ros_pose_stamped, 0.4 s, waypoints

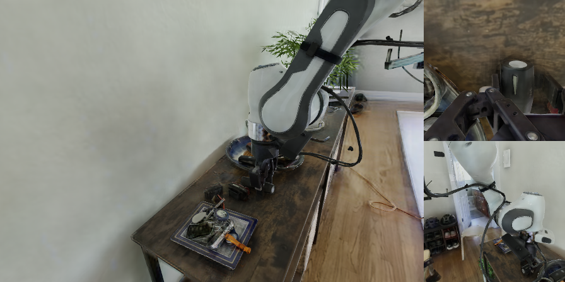R 565 -81 20, -2 2 -100, 5 100 2, 54. Camera 371 422 437, 54 -73 -43, -82 -56 -8
pose: {position: {x: 0.5650, y: -0.0806, z: 0.0201}, orientation: {x: -0.025, y: -1.000, z: -0.009, w: 0.008}}
gripper: {position: 0.0543}

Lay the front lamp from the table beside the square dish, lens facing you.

pose: {position: {x: 0.5675, y: -0.0849, z: 0.0187}, orientation: {x: -0.022, y: -1.000, z: 0.001, w: 0.002}}
gripper: {position: 0.0544}
